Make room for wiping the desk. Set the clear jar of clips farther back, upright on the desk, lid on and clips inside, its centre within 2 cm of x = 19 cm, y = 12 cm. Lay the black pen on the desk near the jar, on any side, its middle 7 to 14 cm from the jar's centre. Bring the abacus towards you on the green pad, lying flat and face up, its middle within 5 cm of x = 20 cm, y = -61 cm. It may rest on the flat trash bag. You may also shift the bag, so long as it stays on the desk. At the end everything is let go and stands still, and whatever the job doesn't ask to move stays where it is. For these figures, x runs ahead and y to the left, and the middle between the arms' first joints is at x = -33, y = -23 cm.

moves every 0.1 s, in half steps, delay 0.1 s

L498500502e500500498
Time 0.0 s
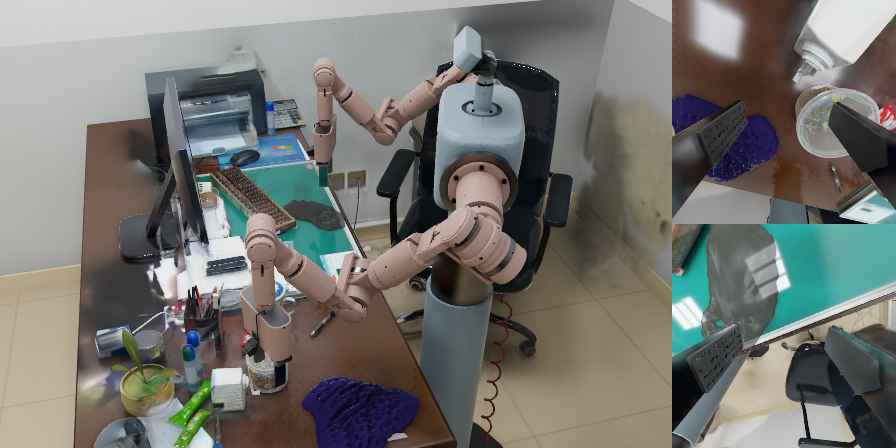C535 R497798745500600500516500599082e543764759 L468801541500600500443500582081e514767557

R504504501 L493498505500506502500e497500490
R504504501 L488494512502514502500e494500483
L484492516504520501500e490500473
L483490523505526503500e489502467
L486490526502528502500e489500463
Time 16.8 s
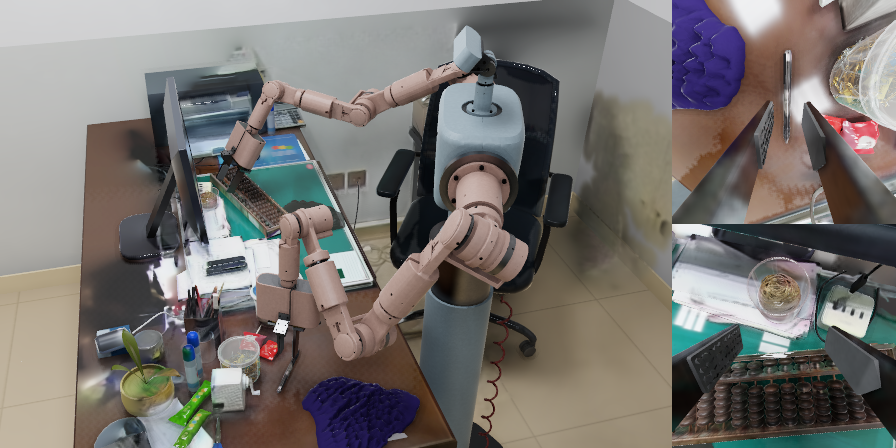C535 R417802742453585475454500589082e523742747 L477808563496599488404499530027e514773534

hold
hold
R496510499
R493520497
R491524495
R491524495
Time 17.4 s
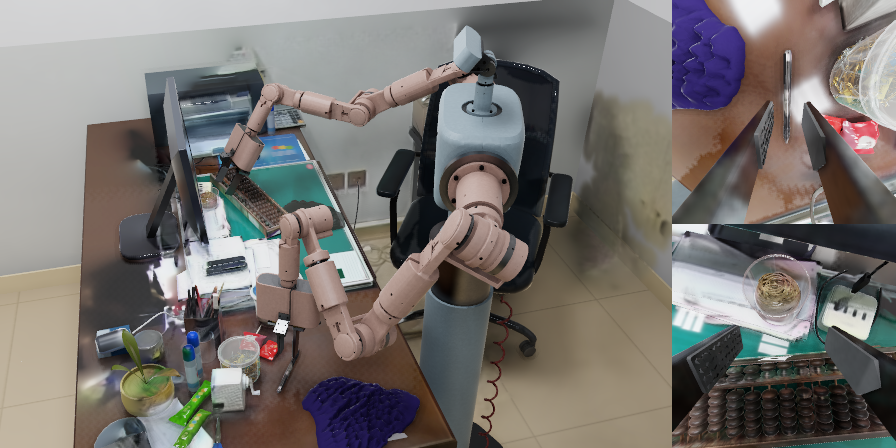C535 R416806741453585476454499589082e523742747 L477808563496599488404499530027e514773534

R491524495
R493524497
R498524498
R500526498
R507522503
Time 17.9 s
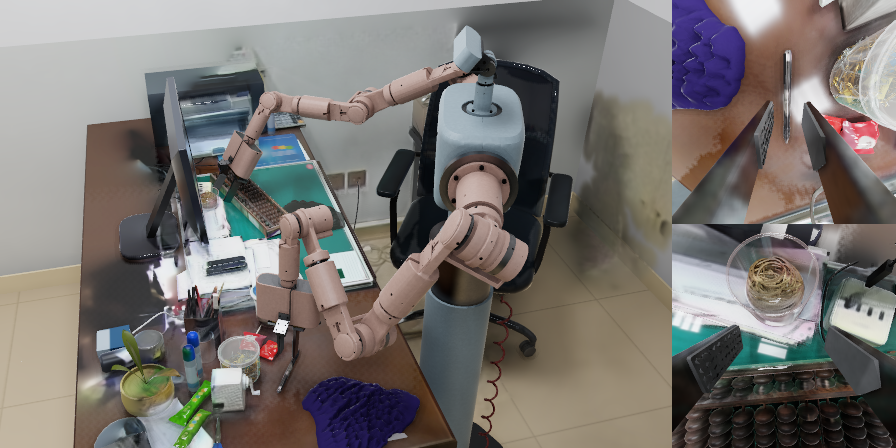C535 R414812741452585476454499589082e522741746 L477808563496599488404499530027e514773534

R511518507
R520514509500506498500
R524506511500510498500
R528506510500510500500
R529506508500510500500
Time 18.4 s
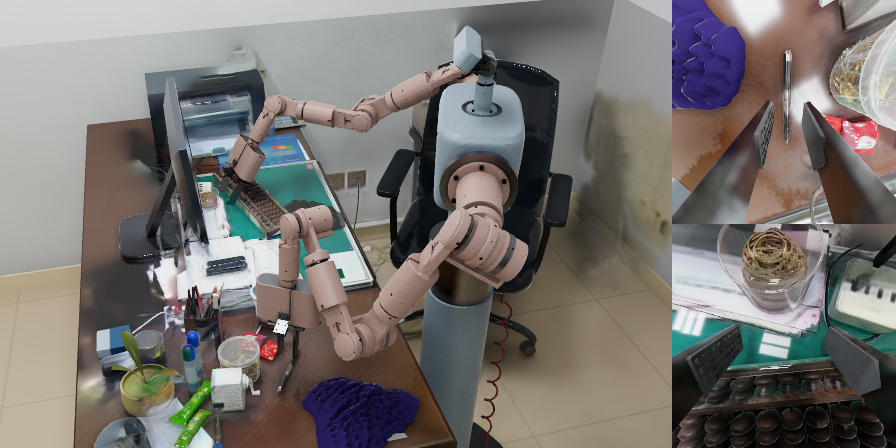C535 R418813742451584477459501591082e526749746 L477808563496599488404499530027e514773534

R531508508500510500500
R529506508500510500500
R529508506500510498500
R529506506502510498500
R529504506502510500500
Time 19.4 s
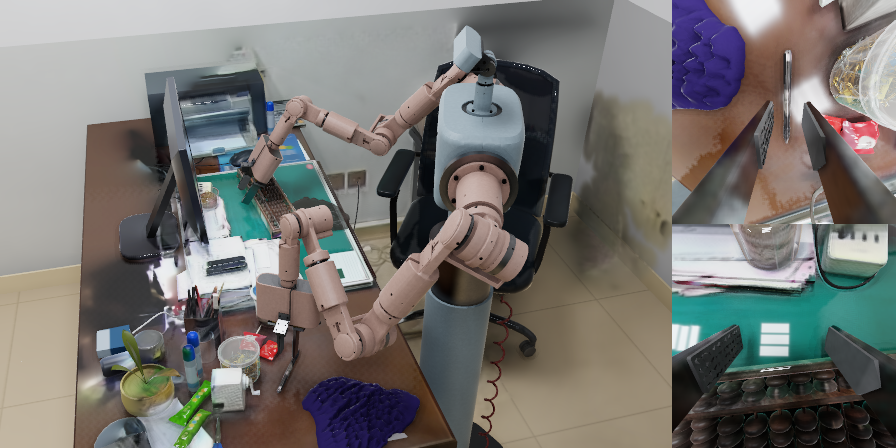C535 R432814744447584487477500597082e540768746 L477808563496599488404499530027e514773534

R529504502500510498500
R529504502500510500500
R530504500502506500500
R530506500
R526502500
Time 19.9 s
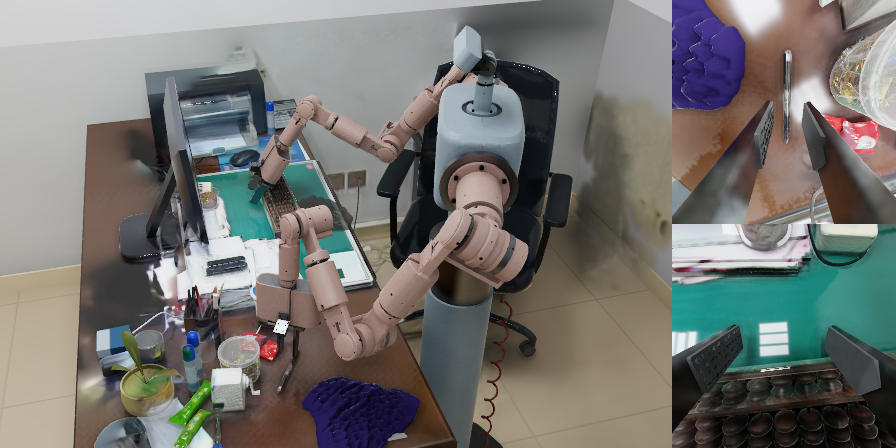C535 R439814745447584491483500599082e546773745 L477808563496599488404499530027e514773534

R528502498
R530504498
R528504500
R508490499
R490474497
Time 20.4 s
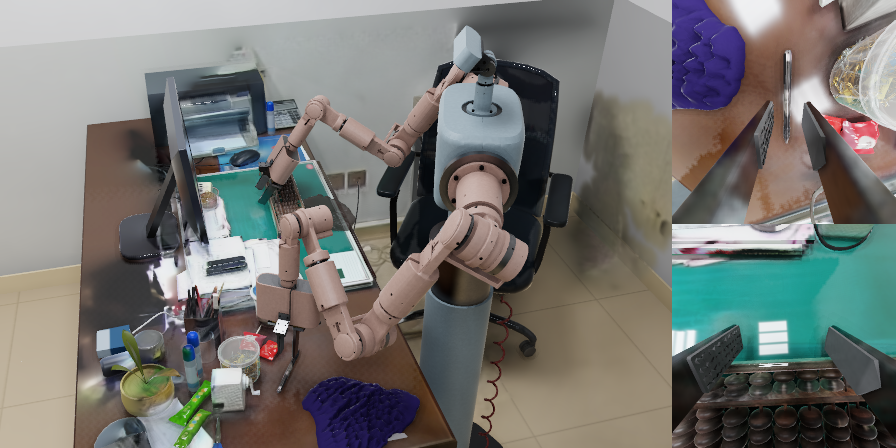C535 R445813745447584491483500599082e549775747 L477808563496599488404499530027e514773534

R496434501
R515404504
R533394507
R550402511
R532446510
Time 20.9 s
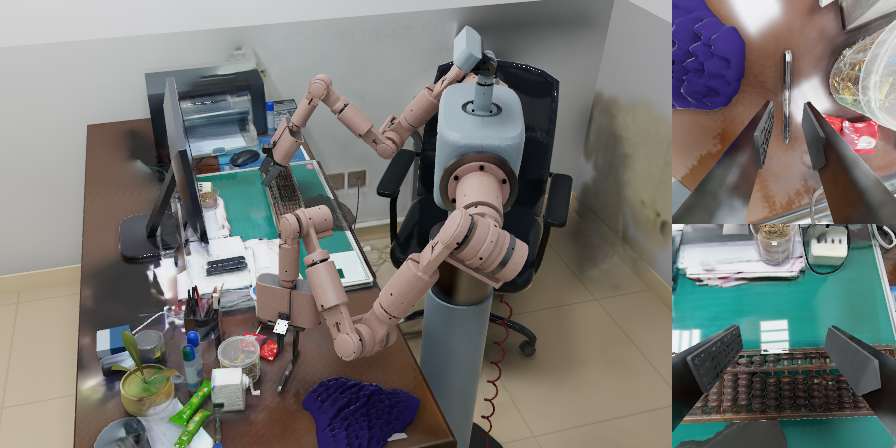C535 R451793745448585491484500599082e544771749 L477808563496599488404499530027e514773534

R507482505
hold
hold
hold
hold
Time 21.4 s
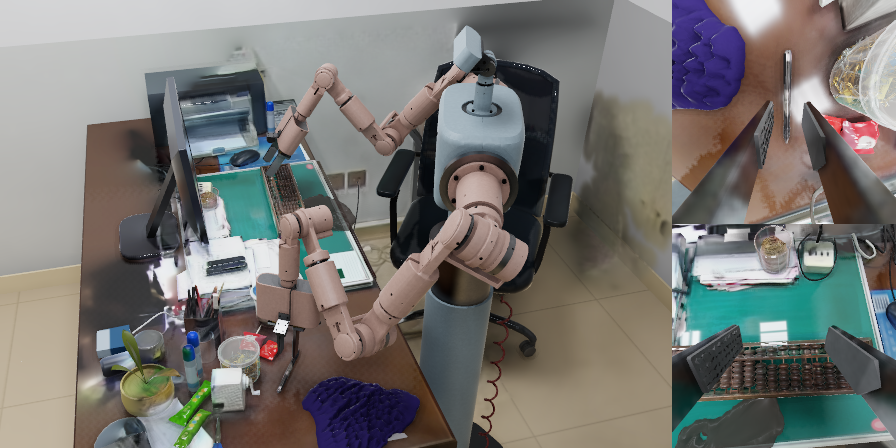C535 R451789747447584492484500599082e544769751 L477808563496599488404499530027e514773534

hold
hold
hold
hold
hold
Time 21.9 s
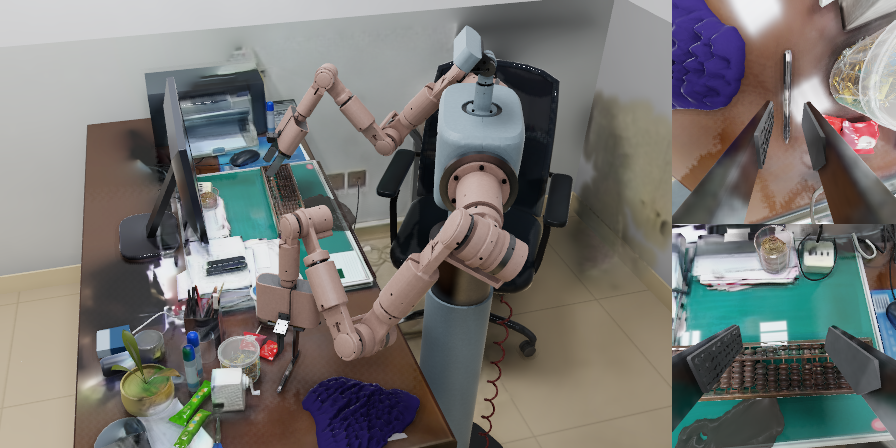C535 R452789747447584492484500599082e544769751 L477808563496599488404499530027e514773534

hold
hold
hold
hold
hold
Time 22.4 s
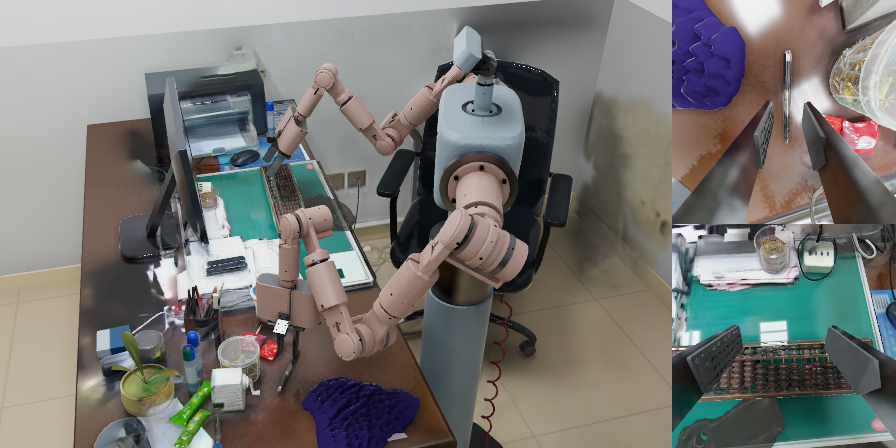C535 R452789747447584492484500599082e544769751 L477808563496599488404499530027e514773534

done
